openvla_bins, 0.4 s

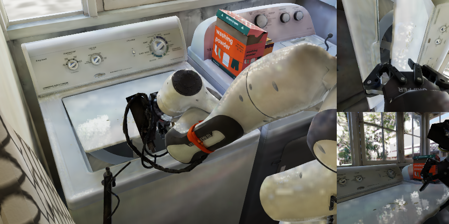R -42 33 1044, -25 29 92, -35 -92 19, 64. Camera 774, 0 -79 -62

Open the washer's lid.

123 92 116 120 106 131 181
